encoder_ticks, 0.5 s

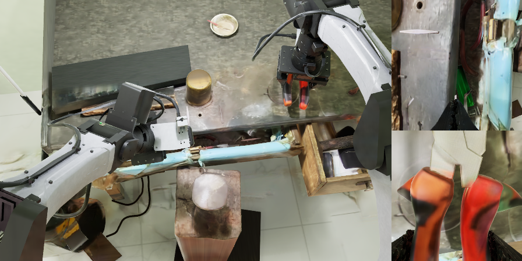R joints 9 140 129 -79 0 24, 466 -236 50, -1 0 -100, -27 -96 0, 58. L joints -29 109 66 -19 6 61, 379 81 32, 36 -33 -87, -93 -4 -37, 2. Camera 25 30 836, 41 -3 -91, -11 -99 -1
2148,3644,3512,1150,2050,2319,58,1722,3285,2804,1834,2114,2738,2

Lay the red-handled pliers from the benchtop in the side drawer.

2130,3575,3411,1176,2050,2391,16,1740,3431,2792,1966,2142,2776,0
